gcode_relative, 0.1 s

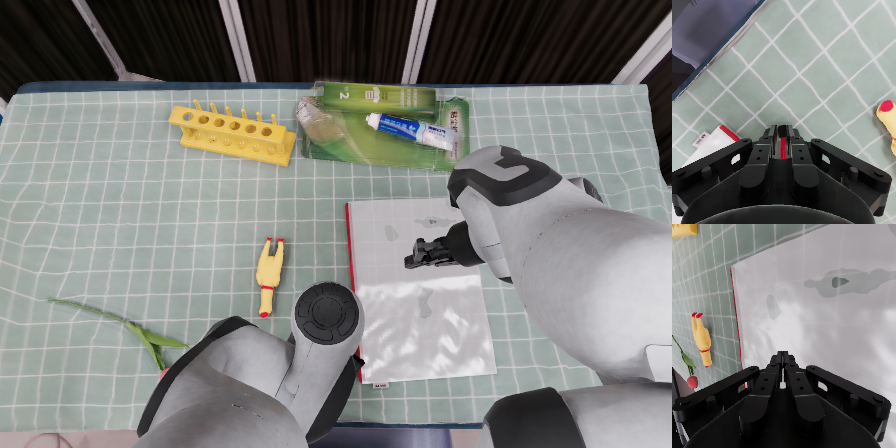R 492 -133 28, -5 60 -80, 7 -80 -60, 1. L 330 10 23, 1 0 -100, 61 79 1, 13. Camera 236 -8 845, 36 3 -93, 7 -100 0

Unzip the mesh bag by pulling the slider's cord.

T1 G91 G1 X0.0 Y0.0 Z0.0 A0.0 B0.0 C0.0 S0.5
T2 G91 G1 X-8.1 Y-1.1 Z0.1 A0.0 B0.0 C0.0 S0.0
